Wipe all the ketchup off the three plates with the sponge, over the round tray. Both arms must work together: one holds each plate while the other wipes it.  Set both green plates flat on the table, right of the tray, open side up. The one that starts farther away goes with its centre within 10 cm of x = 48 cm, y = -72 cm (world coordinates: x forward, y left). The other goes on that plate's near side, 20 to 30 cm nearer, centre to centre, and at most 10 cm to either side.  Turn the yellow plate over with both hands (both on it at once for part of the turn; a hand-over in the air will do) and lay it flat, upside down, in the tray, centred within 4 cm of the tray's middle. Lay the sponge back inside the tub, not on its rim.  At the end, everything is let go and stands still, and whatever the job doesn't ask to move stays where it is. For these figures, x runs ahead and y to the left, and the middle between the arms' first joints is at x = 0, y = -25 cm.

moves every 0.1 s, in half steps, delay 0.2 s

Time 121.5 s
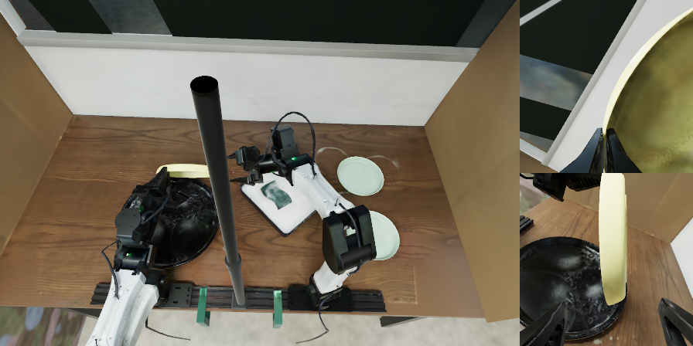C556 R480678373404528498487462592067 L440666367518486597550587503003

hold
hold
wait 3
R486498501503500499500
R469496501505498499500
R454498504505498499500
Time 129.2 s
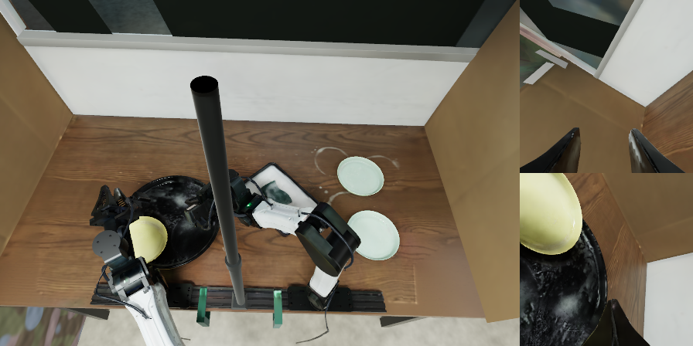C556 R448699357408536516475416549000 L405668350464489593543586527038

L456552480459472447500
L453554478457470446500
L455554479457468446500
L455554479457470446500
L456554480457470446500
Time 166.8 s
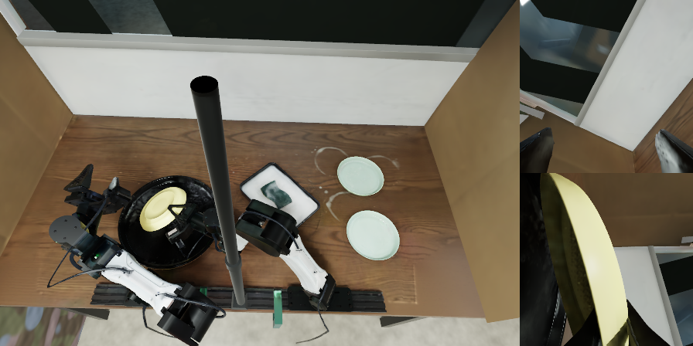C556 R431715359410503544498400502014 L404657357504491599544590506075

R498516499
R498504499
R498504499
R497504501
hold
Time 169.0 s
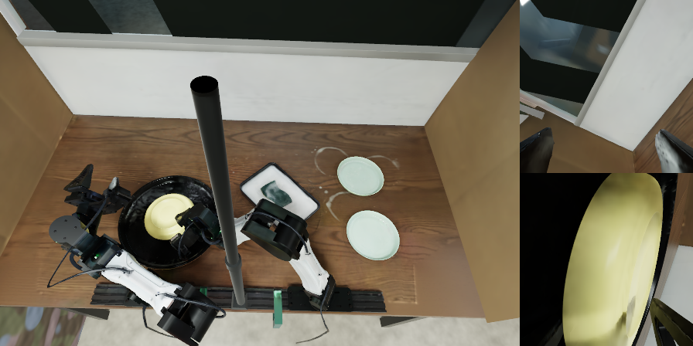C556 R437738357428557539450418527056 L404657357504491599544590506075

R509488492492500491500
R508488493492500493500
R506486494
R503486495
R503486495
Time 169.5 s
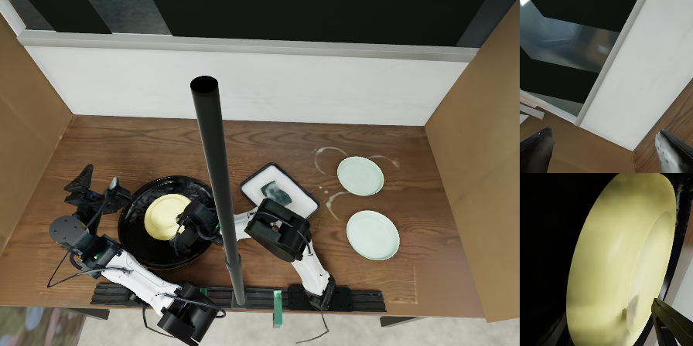C556 R438738356433565536443424531057 L404657357504491599544590506075

R503486495
R503486495
R502488497
R499488497
R498488499
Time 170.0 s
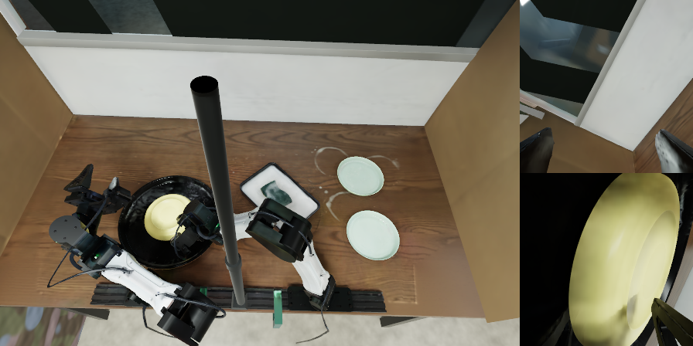C556 R439738356435567536441426532057 L404657357504491599544590506075

R498490499
R497490501
R497490501
R498490499
R498490499
R498494499
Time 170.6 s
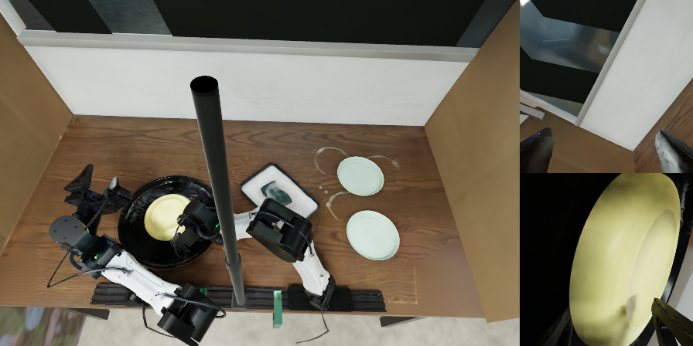C556 R439738356435567536441426533058 L404657357504491599544590506075

hold
hold
hold
R506502497
R510504494
R519500490
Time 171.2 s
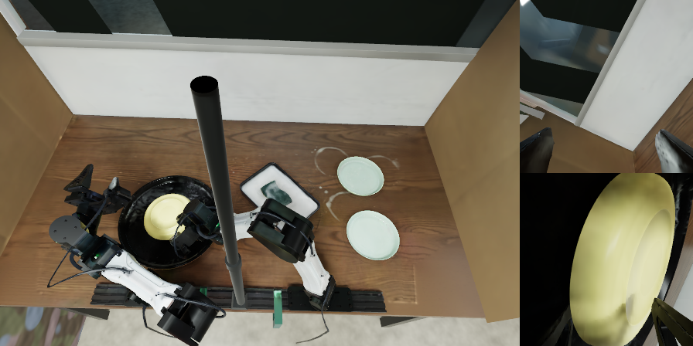C556 R439737355434566536442425533058 L404657357504491599544590506075

R525496489
R530484485
R533478482
R533448482
R536422481
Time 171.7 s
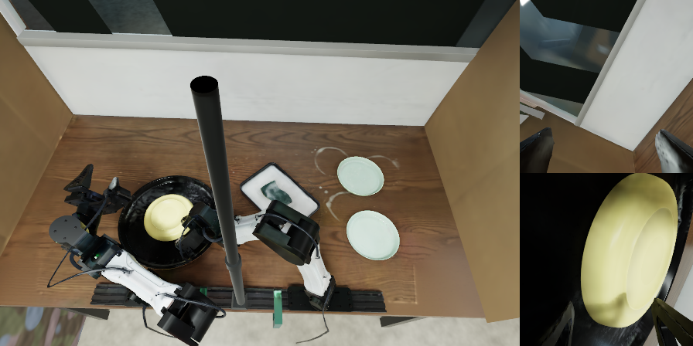C556 R444736353434566535442425533058 L404657357504491599544590506075

R530396485
R524386486
R510424494
R491454504503500506500
R484478507
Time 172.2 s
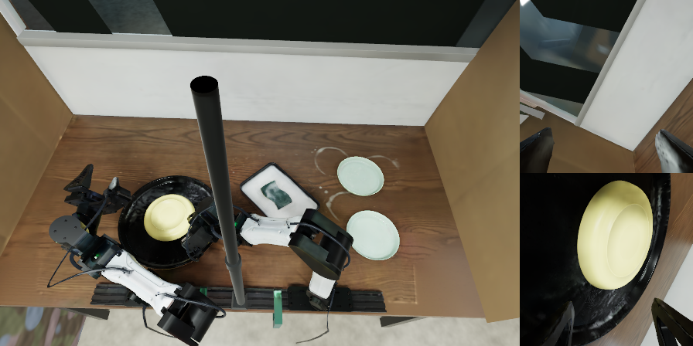C556 R453720348435568535441427533058 L404657357504491599544590506075

R487488506
R487488506
R487488506
R487490506
R491496504
R495504501
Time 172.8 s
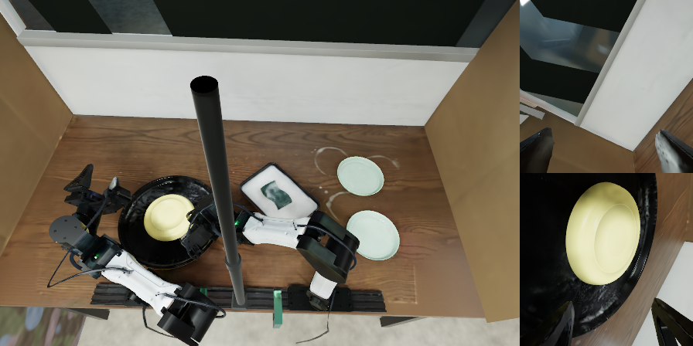C556 R452715349434566536443425532058 L404657357504491599544590506075

R498510499
R500510500
R500510500
R500508500
hold
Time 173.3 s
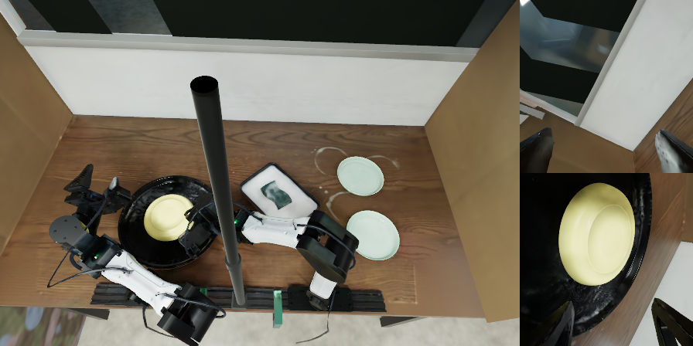C556 R451715349433565536443424532058 L404657357504491599544590506075

hold
hold
hold
hold
hold
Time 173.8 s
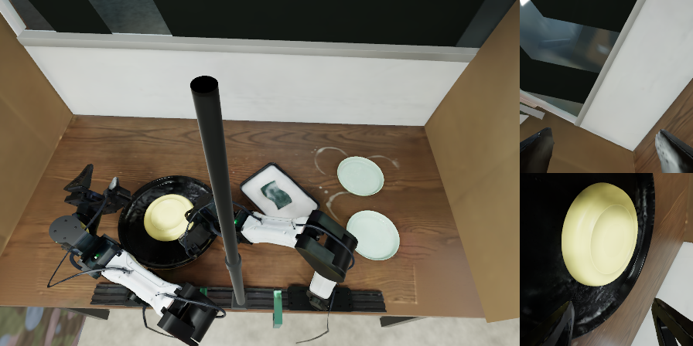C556 R451715349434566536443425532058 L404657357504491599544590506075

hold
hold
hold
hold
hold
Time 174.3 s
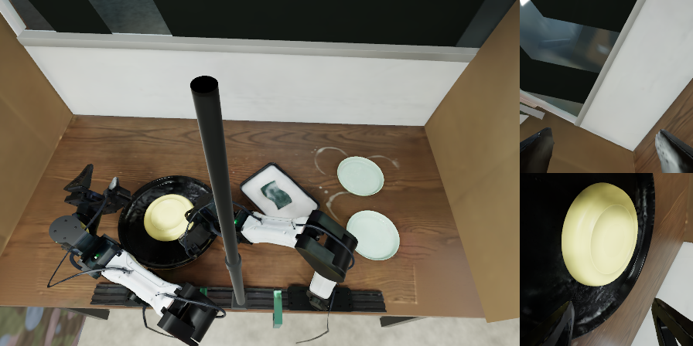C556 R451715349434566536443425532058 L404657357504491599544590506075

hold
hold
hold
hold
hold
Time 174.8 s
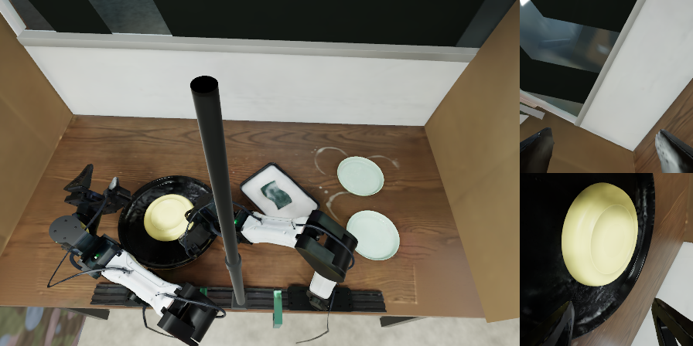C556 R451715349434566536443425532058 L404657357504491599544590506075

done
